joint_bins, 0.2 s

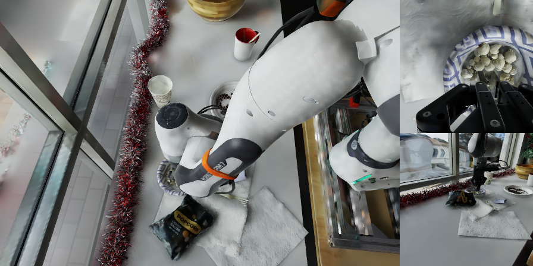R joints 28 34 -19 -126 27 157 6, 529 55 42, -1 0 -100, 32 95 -1, 13. Camera 451 331 851, 4 -46 -89, -100 -9 0

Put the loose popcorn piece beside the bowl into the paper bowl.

128 128 128 128 128 128 128 38
